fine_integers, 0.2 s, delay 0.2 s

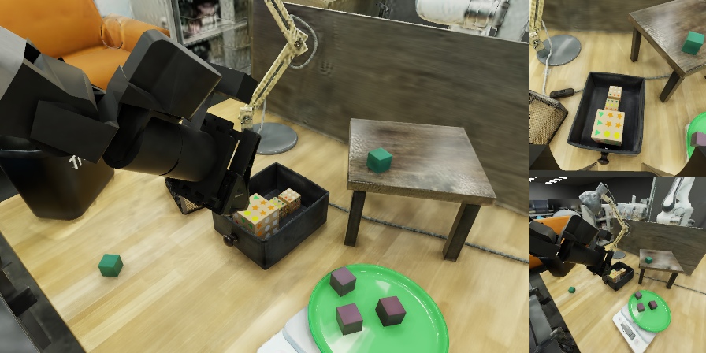R 394 -132 155, 78 2 -63, 2 -100 -1, 48. Camera 143 -405 468, 61 51 -60, 63 -78 -2
39351,-13226,15470,-28211,-179,-13499,4799

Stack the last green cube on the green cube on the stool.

29158,-5443,11115,-26216,-5394,-12915,5042
